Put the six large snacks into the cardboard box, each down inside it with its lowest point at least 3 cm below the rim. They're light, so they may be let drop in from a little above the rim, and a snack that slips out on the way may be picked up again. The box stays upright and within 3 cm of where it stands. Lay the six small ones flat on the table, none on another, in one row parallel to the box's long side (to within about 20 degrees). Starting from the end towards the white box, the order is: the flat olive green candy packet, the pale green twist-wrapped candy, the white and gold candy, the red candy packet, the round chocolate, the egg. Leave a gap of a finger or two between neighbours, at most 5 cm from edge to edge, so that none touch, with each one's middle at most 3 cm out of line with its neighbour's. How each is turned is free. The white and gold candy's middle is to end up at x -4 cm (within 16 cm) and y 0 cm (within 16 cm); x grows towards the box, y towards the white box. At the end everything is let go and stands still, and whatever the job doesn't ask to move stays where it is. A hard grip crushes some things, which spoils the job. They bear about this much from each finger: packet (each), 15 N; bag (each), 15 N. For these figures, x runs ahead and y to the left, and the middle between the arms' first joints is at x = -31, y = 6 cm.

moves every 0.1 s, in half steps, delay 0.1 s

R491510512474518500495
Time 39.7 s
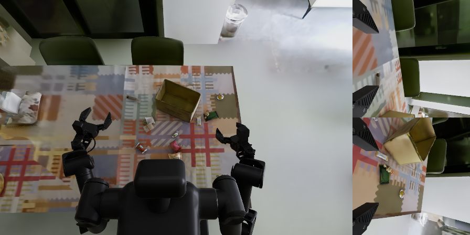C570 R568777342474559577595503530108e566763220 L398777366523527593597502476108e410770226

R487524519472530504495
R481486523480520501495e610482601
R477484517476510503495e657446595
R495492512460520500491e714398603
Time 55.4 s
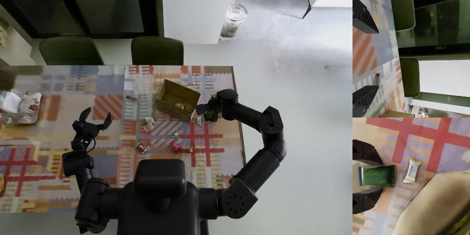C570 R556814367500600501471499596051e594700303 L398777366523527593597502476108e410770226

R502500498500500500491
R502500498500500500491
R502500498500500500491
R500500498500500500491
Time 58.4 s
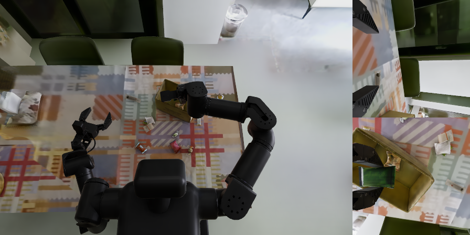C570 R507769381490594534482465592046e579693313 L398777366523527593597502476108e410770226

hold
hold
hold
R500498500500500500522
R500498500500500500522
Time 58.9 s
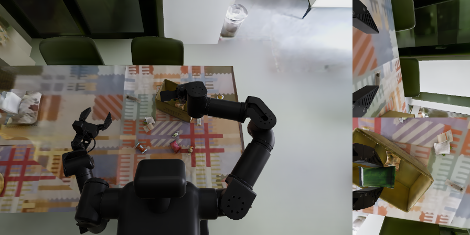C570 R506769381490594533482465592049e580692313 L398777366523527593597502476108e410770226

R520498507496502498517
R539498512494504498506
R579496525492508498500
R606496530488510497500
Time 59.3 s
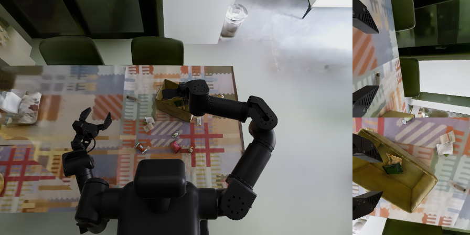C570 R513769382492595529483470594066e582691311 L398777366523527593597502476108e410770226

R626498537486512497495
R628502539486512497495
R630520540486514497493e529518482
R628534537486514497495e519530489
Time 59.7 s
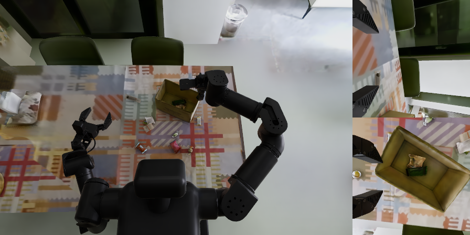C570 R537770390495598520490480597062e588691308 L398777366523527593597502476108e410770226

R617560529484514497494
R611572526484514497500
R599586522484512497495
R593596519482512497500
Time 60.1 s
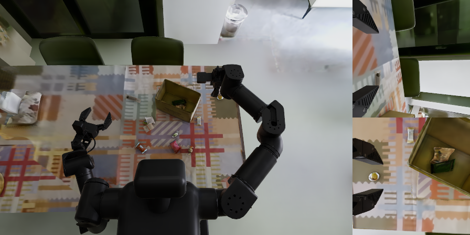C570 R559783396498599510498490599056e586698309 L398777366523527593597502476108e410770226

R581602517482512495495
R573602514486512495500
R546588507492506498500
R528574500
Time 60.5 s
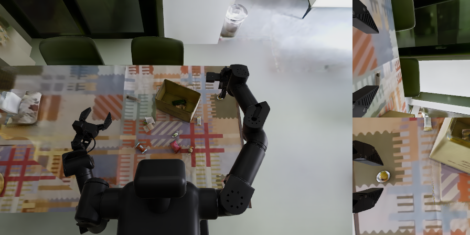C570 R573801399500600501505499600052e575708314 L398777366523527593597502476108e410770226

R508540498
R502516498
hold
hold
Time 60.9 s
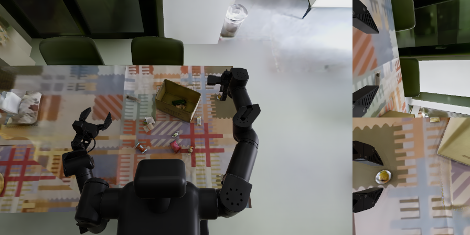C570 R574806399500600501505499600051e569714315 L398777366523527593597502476108e410770226

hold
hold
R500518498
R500538498
R500540496498500500495e446536503
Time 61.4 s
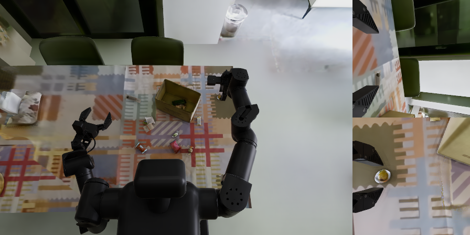C570 R574809400500600501504499600051e566715315 L398777366523527593597502476108e410770226

R500532496498500500495
R508516500498500498491
R504508500496500500491
R502502502496500500491
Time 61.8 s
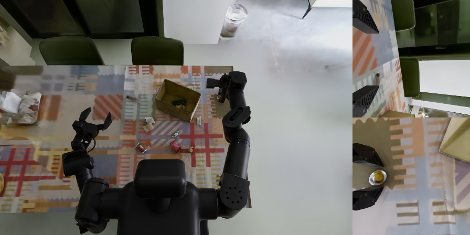C570 R573813399500600501505499600043e561719316 L398777366523527593597502476108e410770226

R502502502496500500491
R502502502496500500491
R502502502496500500491
R500502502496500500491
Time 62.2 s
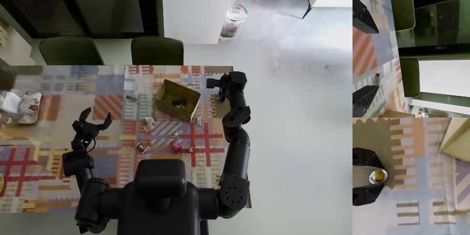C570 R573813399500600501505499600035e561719316 L398777366523527593597502476108e410770226

R500502502496500500495
R500502502496500500495
R500502502496500500495
R500502502496500502506
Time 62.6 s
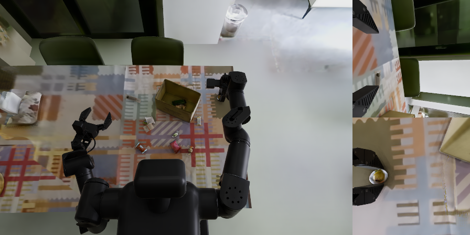C570 R573813399500600501505499600035e561719316 L398777366523527593597502476108e410770226

hold
hold
R498472496500500500500
R498454496
R498452498e607436482
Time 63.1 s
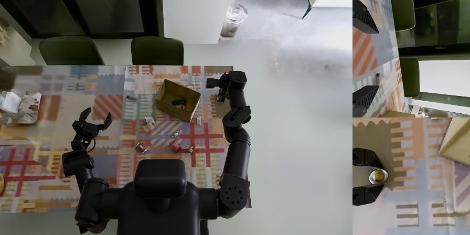C570 R573810399501600500505500600035e566716314 L398777366523527593597502476108e410770226

R486462461502512500500e620436465
R477474451502516502500
R460472426500524504500
R454478397500540502500
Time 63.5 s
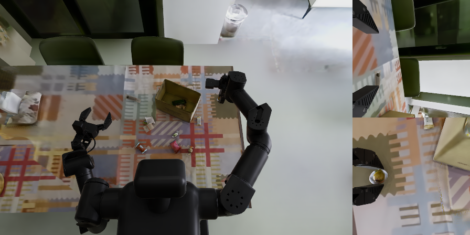C570 R571805389502600501519499598035e585707309 L398777366523527593597502476108e410770226

R441486376500544502500
R437494370500546504500
R441498368500546504500e534552458
R441500368500546504500e521588457
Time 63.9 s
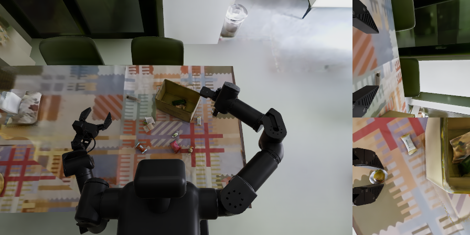C570 R561803365502600503551497586035e594708301 L398777366523527593597502476108e410770226

R438504366498548506500
R440502362498552506500
R441496346498562502500
R435490316496574502500e560504427
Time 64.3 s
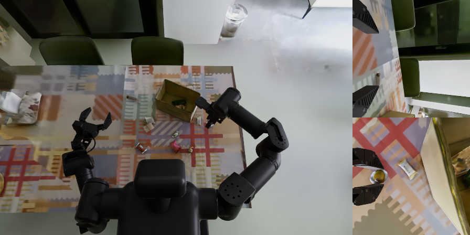C570 R551806348499600504567498574035e598716295 L398777366523527593597502476108e410770226

R432482292494586500500e571500408
R443484268488596495500e574502398
R458494249480600491500e566508394
R483526281477574489500e545518418
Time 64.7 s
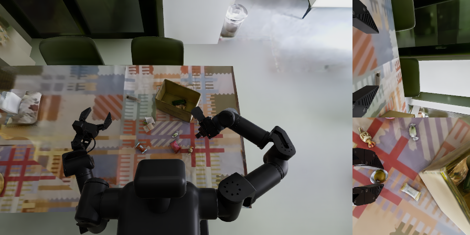C570 R537805327495599510590500543035e605719286 L398777366523527593597502476108e410770226

R495552335478544491500e521526447
R495550422488512497500
R499532488
R496514498
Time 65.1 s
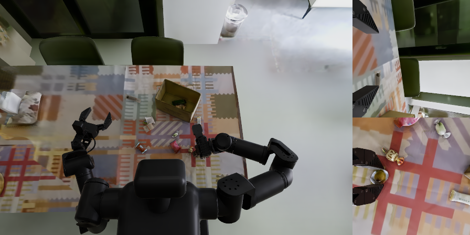C570 R537813307501600502597498525035e608722278 L398777366523527593597502476108e410770226

R498506498
R498504498
R498504498
R498504496
R498504496
R498502496
R498502496
R498502496
R498502496
R498502496
R498502496
R498502496
R498502496500500502514
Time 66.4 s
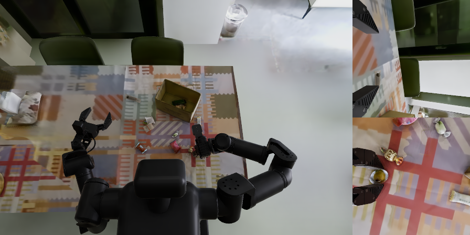C570 R537813307501600502597498525035e608722278 L398777366523527593597502476108e410770226

R498500496500500502513
R500478496498500500510
R500454500
R477430515504494502500
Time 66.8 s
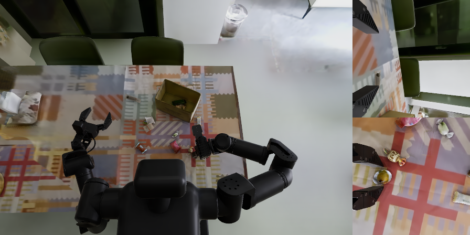C570 R536810305501600500597499524046e607722279 L398777366523527593597502476108e410770226

R455416521504490502500
R410444533502478502507
R379476543502468502507
R369496543502466502510
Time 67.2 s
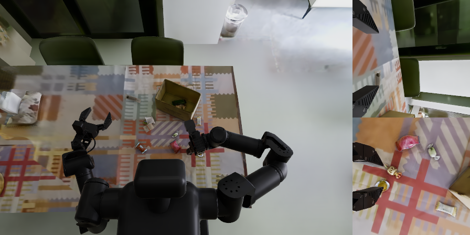C570 R522800310501600500593499537051e599723289 L398777366523527593597502476108e410770226

R373498541502466502506e388502600
R402506530500476502505e411484577
R436512528502486500500
R471512516
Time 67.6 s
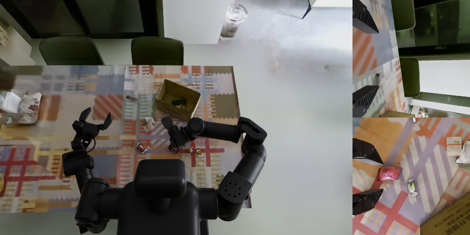C570 R502801316500600500585500553058e582726304 L398777366523527593597502476108e410770226

R490504505
R500498504
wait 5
R500514502
R500530502
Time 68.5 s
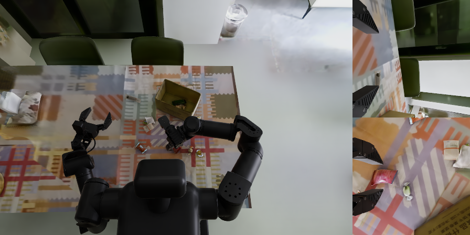C570 R500802317500600501584500553058e579726306 L398777366523527593597502476108e410770226

R500544500
R498548496e492494508
R500538496498502500495e493486512
R506522502502500498495
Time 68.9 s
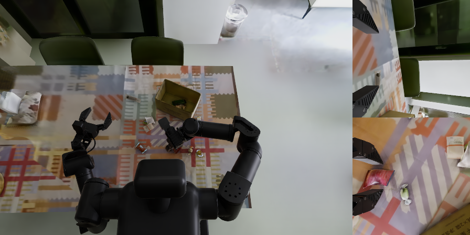C570 R500811317499600500585501553058e578727306 L398777366523527593597502476108e410770226

R502510502502500498491
R500504498500500498491
R498502500498500500491
R500502500498502500491
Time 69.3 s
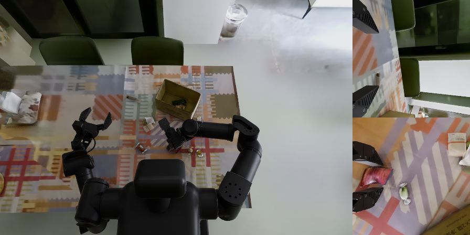C570 R500812317500600501585500553048e578726306 L398777366523527593597502476108e410770226

R500500500500502500491
R500500500500500500491
R500500498500500500491
R500500500500500500491
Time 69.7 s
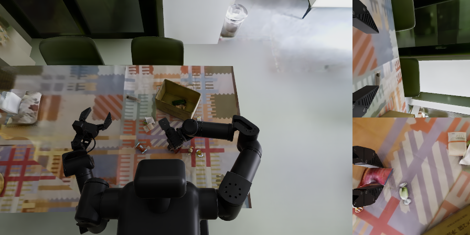C570 R500812317500600501585500553037e578726306 L398777366523527593597502476108e410770226

R500500500500500500491
R500500500500500500491
R500500500500500500491
R500500500500500500491
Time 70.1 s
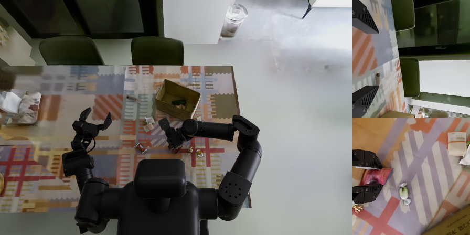C570 R500812317500600501585500553031e578726306 L398777366523527593597502476108e410770226

R500500500500500500495
R500478500500500500495
R500454500500500500495
R500422508502500500506
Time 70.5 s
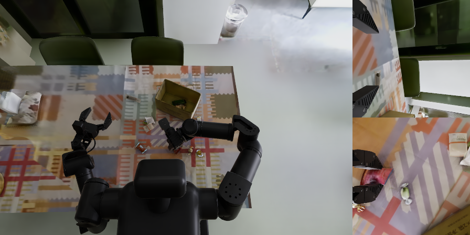C570 R501808316501600500585500553031e578724307 L398777366523527593597502476108e410770226

R501402514
R503394544508506504500e519418519
R508394571514510507500e523408515
R518398599520514505500
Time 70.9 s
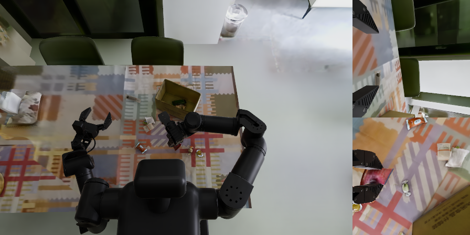C570 R501788323498600503586500550031e581713309 L398777366523527593597502476108e410770226

R520406607520516507500
R521414619520518507500
R521420621520518507500e512440499
R523438628520518509500e504450502
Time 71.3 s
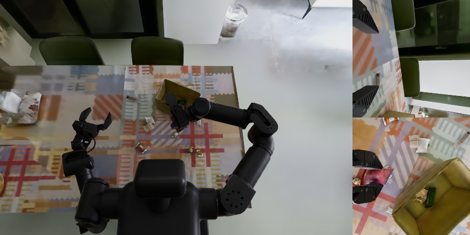C570 R504772345494599516592499540031e584702310 L398777366523527593597502476108e410770226

R528452636522516507500
R528478632518516505500
R523490626516516507500
R517500593512512505500
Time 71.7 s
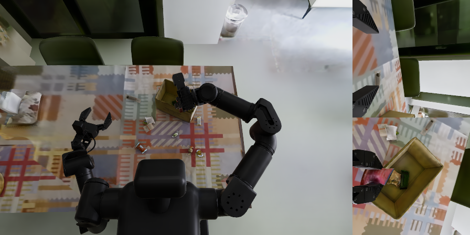C570 R510766371492595530595499530031e583697311 L398777366523527593597502476108e410770226

R512502563508510502500
R502504528
R500502508
hold
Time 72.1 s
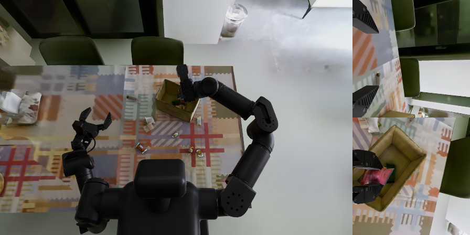C570 R511766379492594534597499526031e581697312 L398777366523527593597502476108e410770226

hold
hold
R498498500500498502522
R498498500500498502522
R513498485502500500517
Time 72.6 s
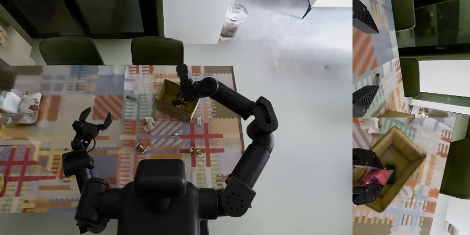C570 R511766379491594534596499526045e583698311 L398777366523527593597502476108e410770226

R528498468502502500507
R548498437504502502500
R559498413506502502500
R570506400506500502500
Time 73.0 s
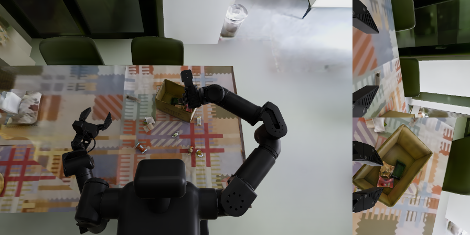C570 R519765368492593537597499524051e593699303 L398777366523527593597502476108e410770226

R572514396506500502500
R571544408508502502500
R565572420506502502500e566528398
R549606447504502502500
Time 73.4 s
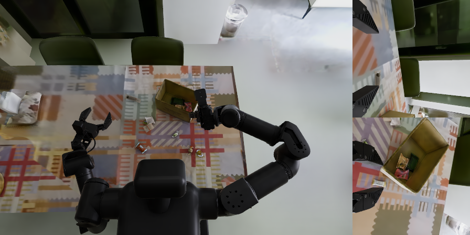C570 R533773351491590543597499524051e608702286 L398777366523527593597502476108e410770226

R534624474504502504500
R519628491502502502500
R514624501
R503600512
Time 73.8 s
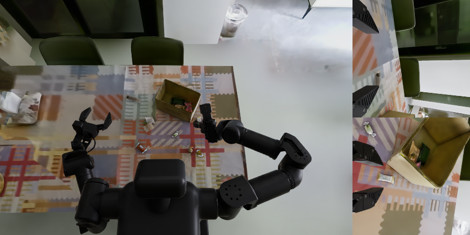C570 R537796351490588547597500522051e611709279 L398777366523527593597502476108e410770226

R499578516e483540513
R497540510e490526505
R498516500
hold
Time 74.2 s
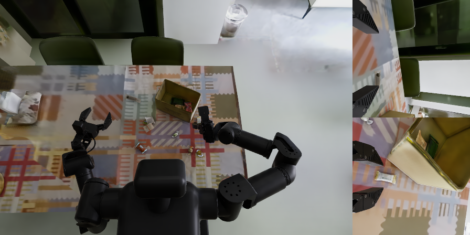C570 R537805353490588546598499522051e609715282 L398777366523527593597502476108e410770226

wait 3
R498518508500500502495
R495538516502500502495
R497540514500500500492
R498534508498500500494
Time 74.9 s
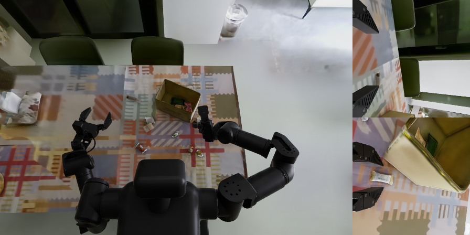C570 R536810355489588546597500522047e607717283 L398777366523527593597502476108e410770226

R498516506500500500491
R500506500500500500491
R500502498500500500491
R500502498500500500491
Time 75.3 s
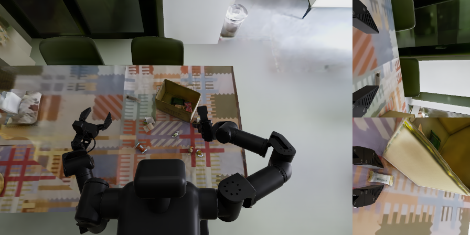C570 R536812356489588546597500522037e606718284 L398777366523527593597502476108e410770226

R500502498500500500491
R500500498500500500491
R500502498498500500491
R500502498498500500491
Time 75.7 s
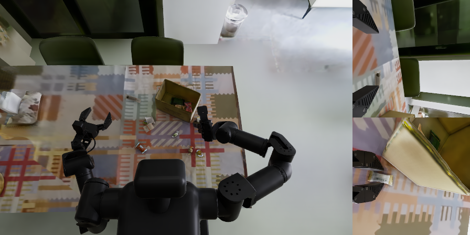C570 R536812357489588547598500522028e606718284 L398777366523527593597502476108e410770226

R500502498500500500491
R500502498500500500495
R500502498500500500495
R500502498500500500495
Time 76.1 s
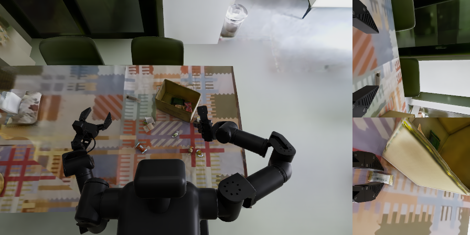C570 R536812357489588547598500522027e606718284 L398777366523527593597502476108e410770226

R500500498500500500506
hold
hold
R501478486
R504454472
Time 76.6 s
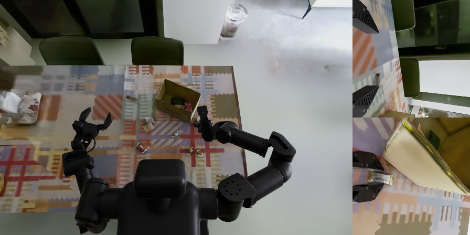C570 R536811355489588546597501522027e607718283 L398777366523527593597502476108e410770226

R479444447500510500500
R454442429502520500500
R413468405502526502500
R395490402500530502500
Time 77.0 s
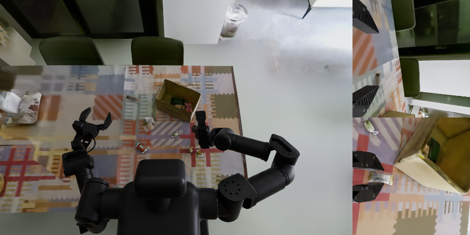C570 R530802342498587548600498507027e604721284 L398777366523527593597502476108e410770226

R374504399498530504500
R379504413498532504500e356512640
R413504443498516506500e378448641
R424494466504520496500e256346704
